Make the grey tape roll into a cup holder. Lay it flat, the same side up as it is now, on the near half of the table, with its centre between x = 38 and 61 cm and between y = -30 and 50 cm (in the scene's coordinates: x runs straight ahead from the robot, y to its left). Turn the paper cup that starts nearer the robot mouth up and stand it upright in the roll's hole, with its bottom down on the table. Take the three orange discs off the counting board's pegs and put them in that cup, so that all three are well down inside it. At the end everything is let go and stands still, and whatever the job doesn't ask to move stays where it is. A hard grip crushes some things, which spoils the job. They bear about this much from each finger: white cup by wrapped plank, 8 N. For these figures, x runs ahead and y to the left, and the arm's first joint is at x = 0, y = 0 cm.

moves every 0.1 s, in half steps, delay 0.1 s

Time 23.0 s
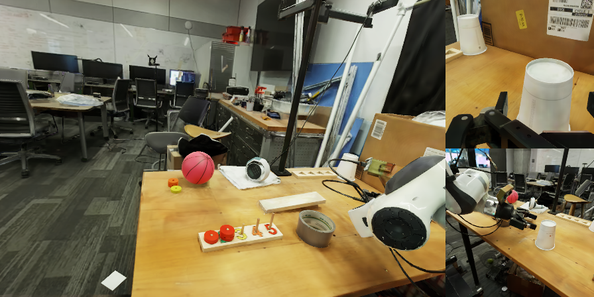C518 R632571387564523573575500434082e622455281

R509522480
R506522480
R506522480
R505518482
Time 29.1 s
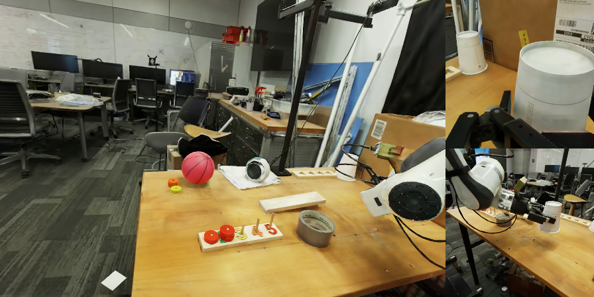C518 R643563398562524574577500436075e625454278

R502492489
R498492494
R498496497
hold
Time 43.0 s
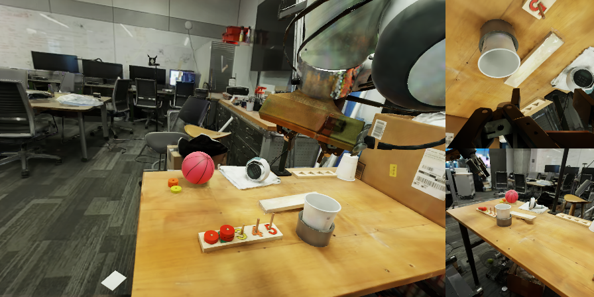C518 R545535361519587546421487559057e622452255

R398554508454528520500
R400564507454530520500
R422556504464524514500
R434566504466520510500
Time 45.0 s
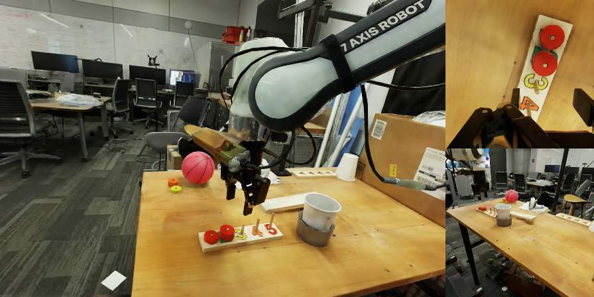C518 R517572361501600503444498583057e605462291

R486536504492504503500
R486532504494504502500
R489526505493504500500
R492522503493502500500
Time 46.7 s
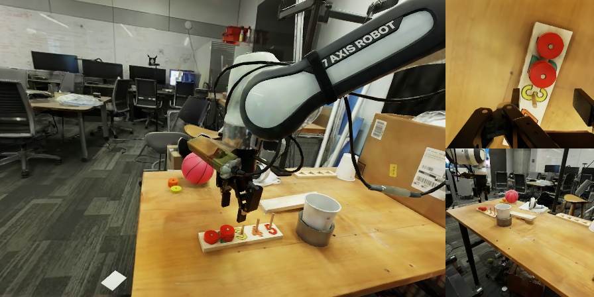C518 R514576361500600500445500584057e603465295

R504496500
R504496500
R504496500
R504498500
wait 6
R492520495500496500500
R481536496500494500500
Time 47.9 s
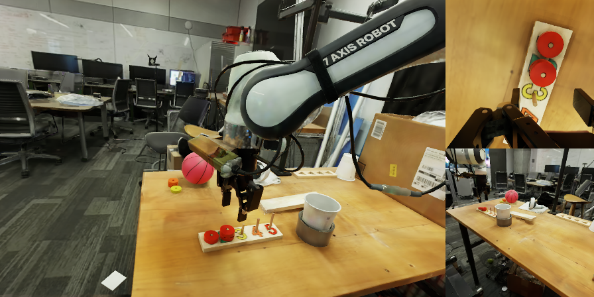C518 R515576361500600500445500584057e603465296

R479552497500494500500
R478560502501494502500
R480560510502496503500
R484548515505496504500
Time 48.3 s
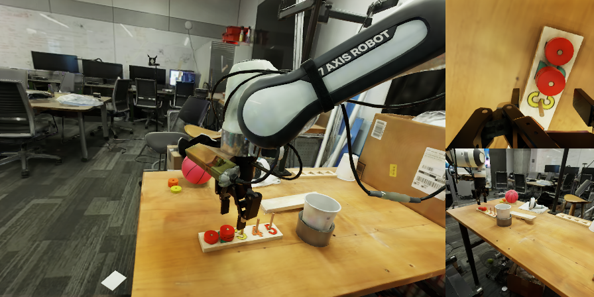C518 R514582359501600497444503583057e602466297

R484542515507496503500
R484536515507496503500
R483532513507496503500
R483532513507498503500
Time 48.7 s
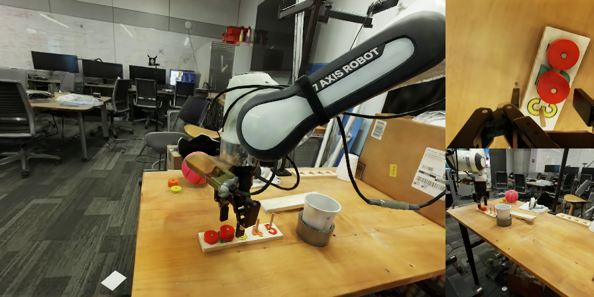C518 R514586359501600497444503583057e601468299

R484534512507498503500
R484534512507498503500
R484532512507498503500
R483526513507498503500
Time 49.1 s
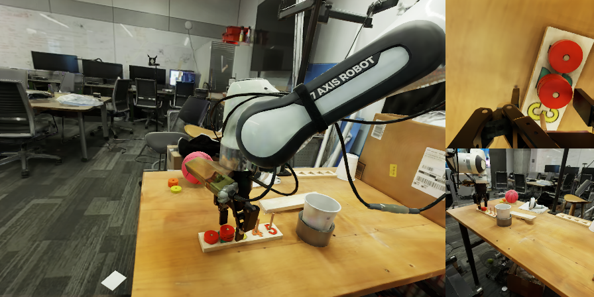C518 R514589359501600497444503583057e601469300

R483520513507498503500
R483516513507498503500
R483514513507498503500
R484514512507498503500
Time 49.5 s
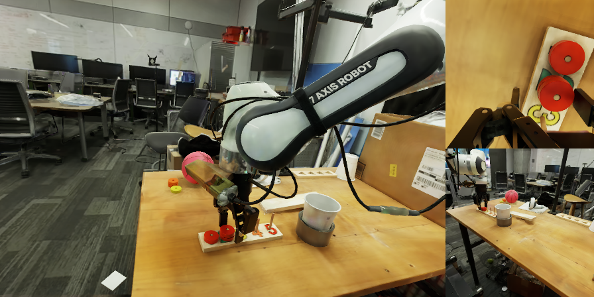C518 R514590360501600498444502583057e600469300

R486514509
R490510506
R493504504
R496500505
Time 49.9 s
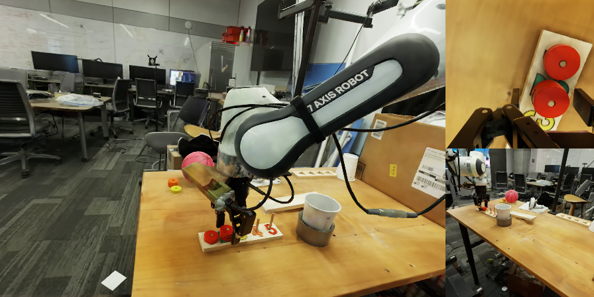C518 R512592360500600500443500582057e600470301

R498496504
R498496504
R499496503
hold
hold
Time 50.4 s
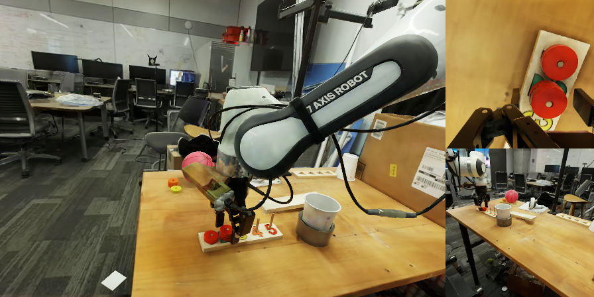C518 R512592361499600500443499582057e599470301

hold
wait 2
R502500499499500498460
R502500499499500498460
R502500499499500498460
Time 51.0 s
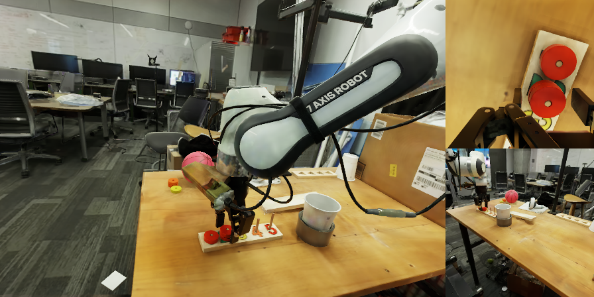C518 R512591361499600500443499582045e599470301

R502500499499500498460
R501500497499500498464
R501500497499500498464
R501500497499500498464
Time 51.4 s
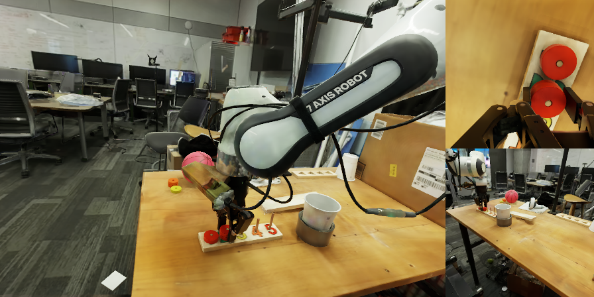C518 R512591361500600500443500582036e599470301

hold
hold
hold
hold
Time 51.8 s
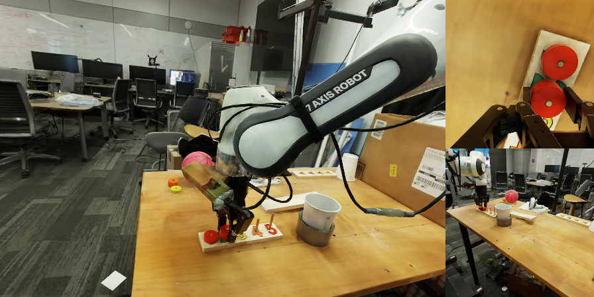C518 R512591361500600500443500582036e599470301

R503490498
R506480494
R509464492
R512448490
R511428488
R510412486
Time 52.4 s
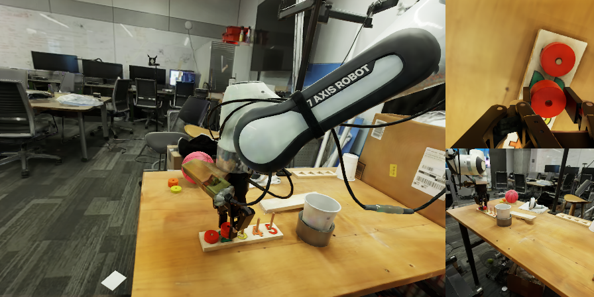C518 R513587361501600501444500583036e600469299

R517406487
R524408489
R557412497498496504490
R586414505498496504490
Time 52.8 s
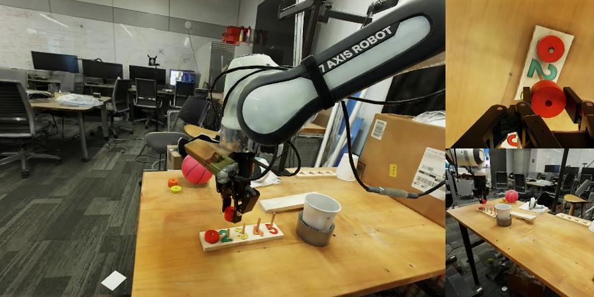C518 R515575362501600501444500583036e604464294

R605428509497496502490
R615442505
R606456499
R604466496
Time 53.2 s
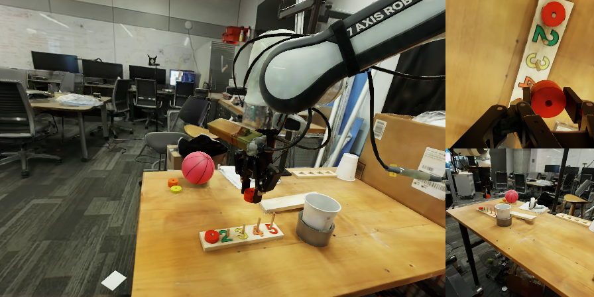C518 R528565366501600501444500583036e609460288

R606472495
R601476495
R604478496
R607478496499496503490
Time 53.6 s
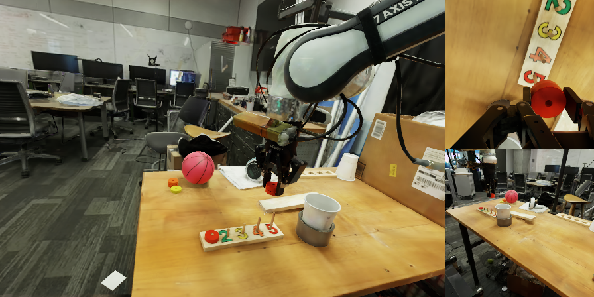C518 R540561369502600500444501583036e614457283

R602480497499496503490
R605486497499496503490
R602490497499496506490
R597494495499496506490
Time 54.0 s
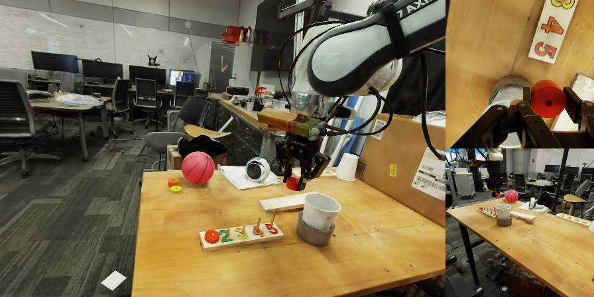C518 R554558372502600500443501582036e618455278

R575498491
R562504489
R552510488
R547512492
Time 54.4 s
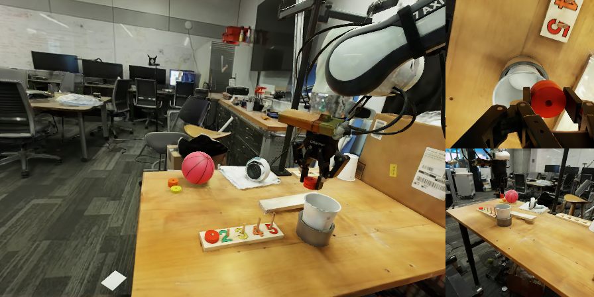C518 R564558373502600499443502582036e620454275

R543512494
R537512495503498505490
R533510496503498505490
R528510496504498507490
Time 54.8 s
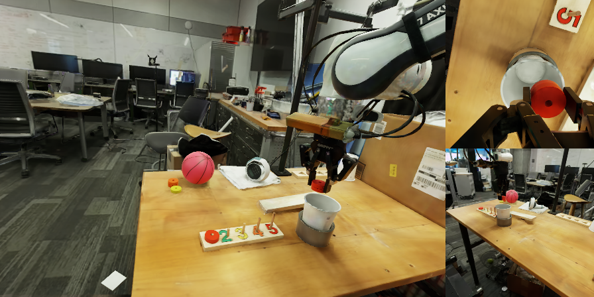C518 R569560373503600498443504582036e621454275

R527508497506498506490
R527508497506498506490
R524508497506498506490
R521506496506498506490
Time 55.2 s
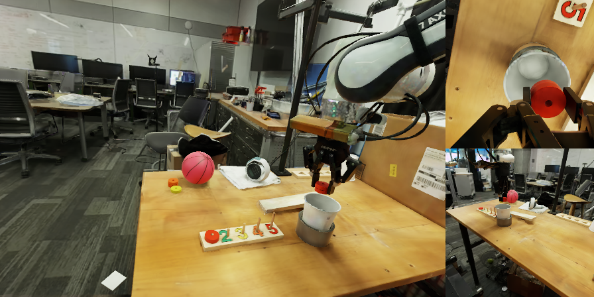C518 R571561374503600498443504582036e621453275

R516504495506496506490
R513502494506496506490
R511502495506498506490
R511502495504498507490
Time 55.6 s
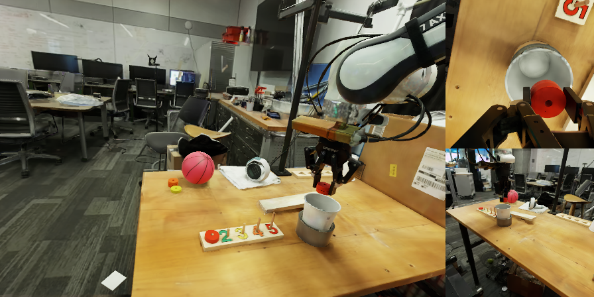C518 R572561374502600498442503582036e621453274

R510502494503498505490
R507502493
R501500494
R498500497
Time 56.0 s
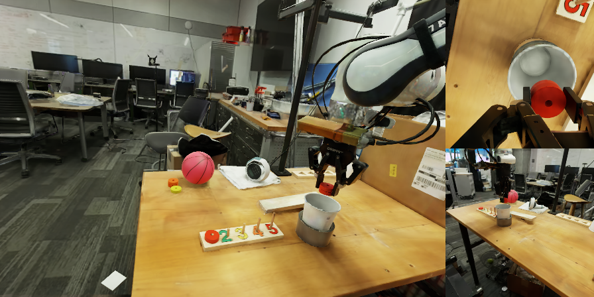C518 R574561373500600500442500581036e622453272

R494500499
R496500500
R497502502
R498502504
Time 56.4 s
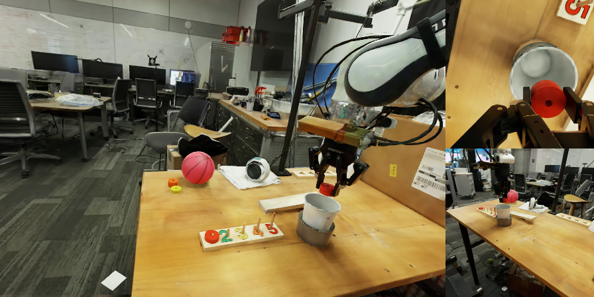C518 R573561372500600500441500581036e622453271

R499502503
R498502504
R498502504
R498502504
R498502504
R498502504
R498500504
R498500504
R498498504
R498498504
R498498504
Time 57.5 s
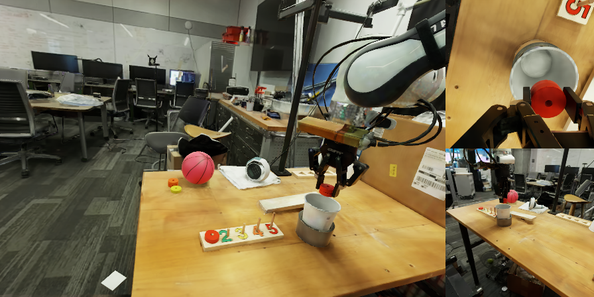C518 R573562373500600500441500581036e622453272

hold
hold
hold
hold
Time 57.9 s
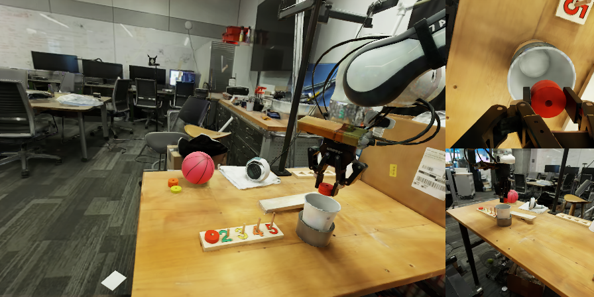C518 R573562373500600500441500581036e622453273

hold
R501510497
R501520497
R500536496
R498550497
R500556496
R503556493
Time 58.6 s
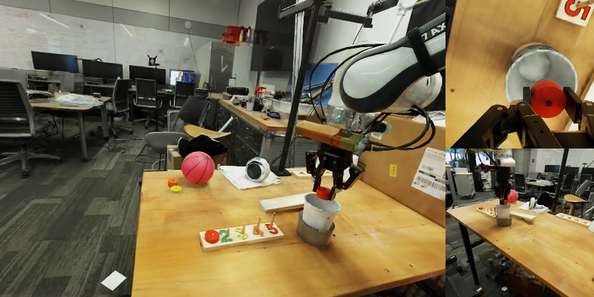C518 R572567373499600499441501581036e621453275

R505548492
R506532494
R507524493
R507520493
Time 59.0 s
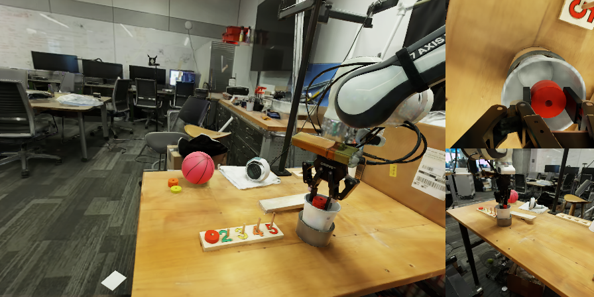C518 R571572373499600498441501581036e621454278

R507522493
R507524493
R507526493
R507524493
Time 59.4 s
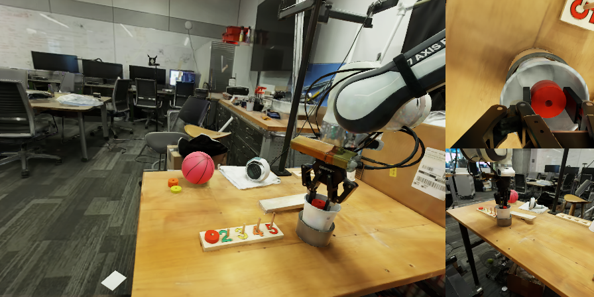C518 R571574373499600498441501581036e620455279

R510518494
R510512494
R510508494
R510506494
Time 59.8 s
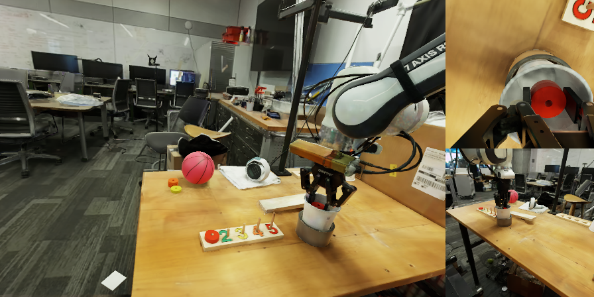C518 R571576373499600498441501581036e620455280

R510506494
R507504493
R506502494
R504498495
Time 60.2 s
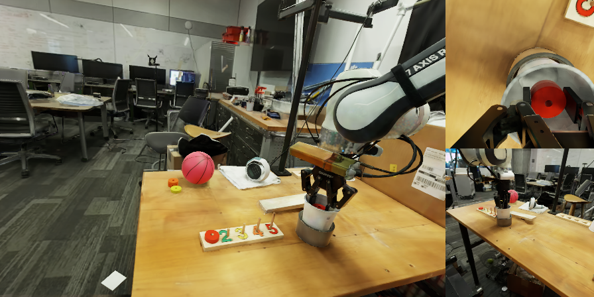C518 R572578373500600499442501581036e620455280

R502494496
R501494497
R501494497
hold
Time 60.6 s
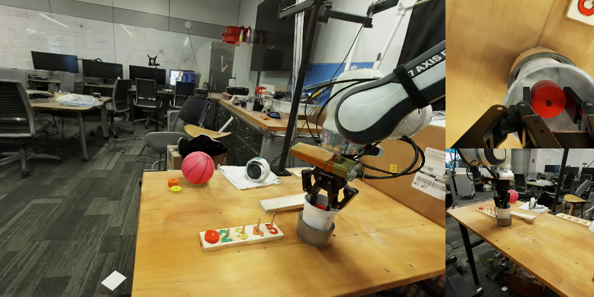C518 R572577372500600500442500581036e620455279

hold
hold
hold
hold
R500502500500500500514
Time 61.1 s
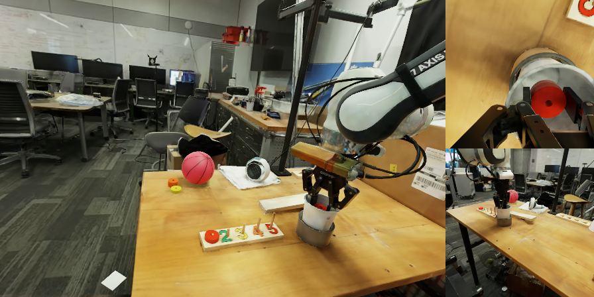C518 R572577372500600500441500581036e620454279

R498502501500500500507
R498502501500500500507
R499500503
hold
